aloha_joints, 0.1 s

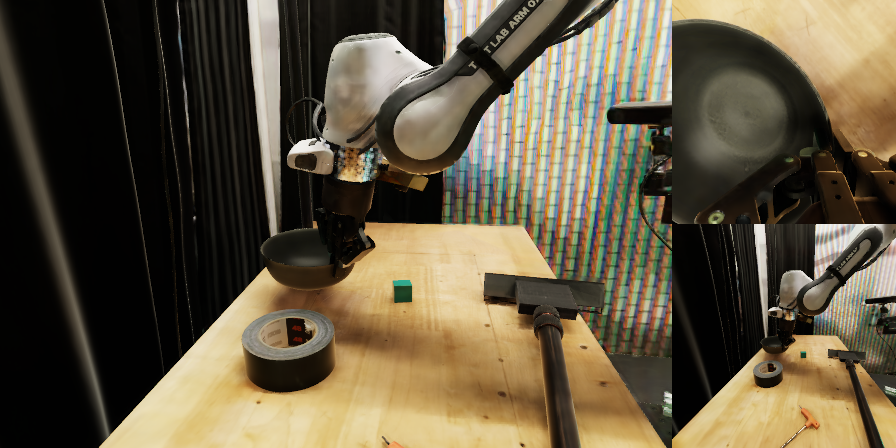R joints 3 8 -10 -127 -11 145 -48, 588 -86 92, 18 -16 -97, -74 63 -24, 4. Camera 425 510 364, 25 -92 -30, -97 -25 -4
[0.056, 0.132, -0.170, -2.214, -0.185, 2.533, -0.834, 0.05]

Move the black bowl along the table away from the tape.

[0.057, 0.131, -0.171, -2.209, -0.183, 2.532, -0.834, 0.00]
